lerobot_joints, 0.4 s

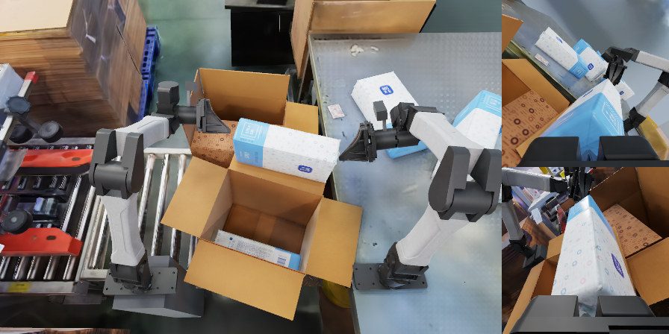R joints -6 106 76 -65 -70 -61, 315 -238 457, 8 93 -35, 82 -26 -52, 0. L joints -9 125 84 13 80 -19, 419 110 456, -1 -100 -8, -68 -6 73, 0. Camera -122 46 1212, 48 -1 -88, -2 -100 0
{"right_j1.pos": -6.3, "right_j2.pos": 105.6, "right_j3.pos": 76.2, "right_j4.pos": -64.7, "right_j5.pos": -69.6, "right_j6.pos": -60.8, "right_grip.pos": 0, "left_j1.pos": -9.1, "left_j2.pos": 124.8, "left_j3.pos": 83.7, "left_j4.pos": 12.6, "left_j5.pos": 80.1, "left_j6.pos": -19.0, "left_grip.pos": 0}

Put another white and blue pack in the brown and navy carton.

{"right_j1.pos": -5.9, "right_j2.pos": 104.4, "right_j3.pos": 76.5, "right_j4.pos": -64.2, "right_j5.pos": -67.6, "right_j6.pos": -62.1, "right_grip.pos": 0, "left_j1.pos": -9.6, "left_j2.pos": 124.2, "left_j3.pos": 86.7, "left_j4.pos": 0.9, "left_j5.pos": 77.6, "left_j6.pos": -8.5, "left_grip.pos": 0}
